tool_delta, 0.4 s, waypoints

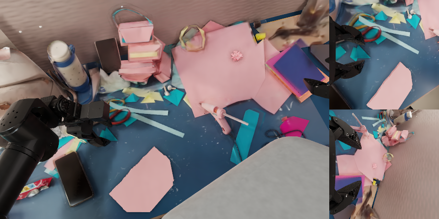R 411 639 369, -52 59 62, 77 0 64, 92. L -187 849 243, 42 91 -1, -3 0 -100, 48. Camera 873, 0 93 36, 100 0 0

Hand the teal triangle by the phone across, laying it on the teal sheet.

L493500516500500500499
